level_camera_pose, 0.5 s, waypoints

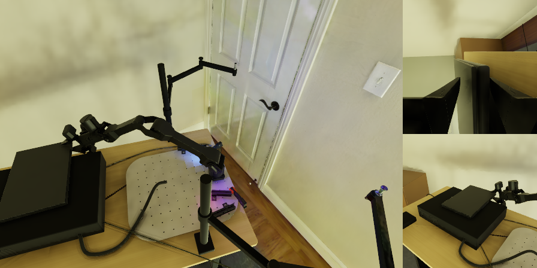R -630 777 679, -94 31 -13, 30 95 6, 43. Camera 870, 0 71 70, 100 0 0
R343694420406531487530595506043

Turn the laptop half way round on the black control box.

R343693420406530486530595506000
